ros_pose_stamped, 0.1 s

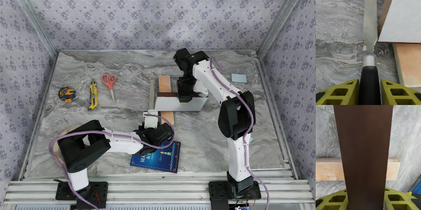R 373 -105 127, -1 13 -99, -100 -6 0, 22. L 284 30 49, 80 0 -60, 1 -100 1, 21. Camera -144 3 971, 49 0 -87, 0 -100 0
right_pose: {position: {x: 0.3731, y: -0.1046, z: 0.1273}, orientation: {x: -0.726, y: 0.685, z: 0.048, w: 0.043}}
right_gripper: {position: 0.0220}
left_pose: {position: {x: 0.2845, y: 0.0303, z: 0.0492}, orientation: {x: 0.893, y: 0.005, z: 0.449, w: 0.005}}
left_gripper: {position: 0.0205}

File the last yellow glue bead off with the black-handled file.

right_pose: {position: {x: 0.3780, y: -0.1015, z: 0.1183}, orientation: {x: -0.722, y: 0.689, z: 0.048, w: 0.043}}
right_gripper: {position: 0.0000}
left_pose: {position: {x: 0.2700, y: 0.0192, z: 0.0396}, orientation: {x: 0.901, y: -0.016, z: 0.433, w: 0.000}}
left_gripper: {position: 0.0000}
